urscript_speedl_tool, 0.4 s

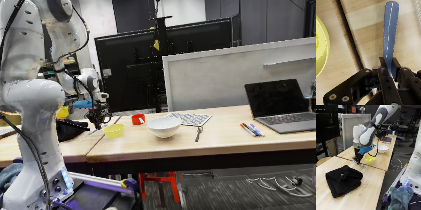R -400 335 1036, -2 100 -2, -93 -1 37, 14. Camera 367, -3 23 97, 99 12 0

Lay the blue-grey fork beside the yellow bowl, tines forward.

speedl(in_tool([0.002, 0.000, 0.016, 0.02, 0.00, -0.02]), a=5)
rq_move(255)
